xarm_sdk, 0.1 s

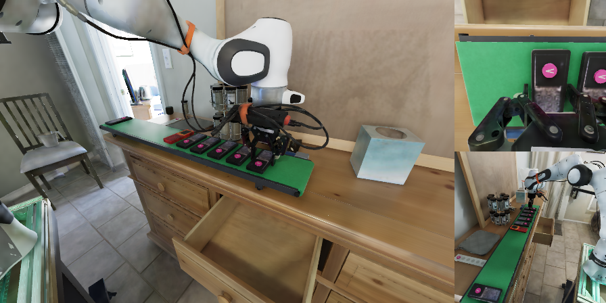R 641 -336 53, 0 1 -100, -24 97 1, 62. Camera 250 -611 335, 59 66 -47, 73 -68 -4
arm.set_servo_cartesian([641.3, -336.5, 53.3, 179.7, -0.2, -165.8])
arm.set_gripper_position(601)

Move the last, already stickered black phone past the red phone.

arm.set_servo_cartesian([638.5, -331.7, 82.6, 179.5, -0.2, -165.8])
arm.set_gripper_position(600)
